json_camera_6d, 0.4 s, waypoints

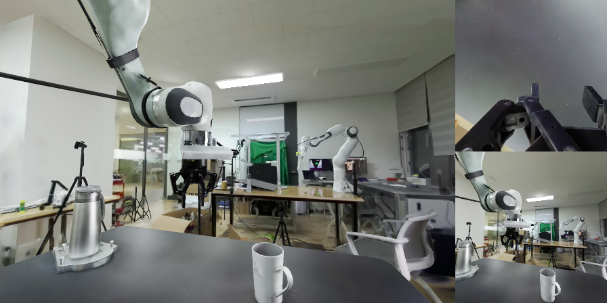R -104 156 551, -6 100 6, -91 -2 -42, 48. Camera 353, 0 -100 8
{"arm": {"position": [-0.104, 0.156, 0.551], "rotation": [0.418, 0.080, -0.905, -0.907, -0.024, -0.421], "gripper": 0.048}}

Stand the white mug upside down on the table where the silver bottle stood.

{"arm": {"position": [0.046, 0.190, 0.493], "rotation": [0.484, 0.088, -0.871, -0.872, -0.041, -0.489], "gripper": 0.048}}
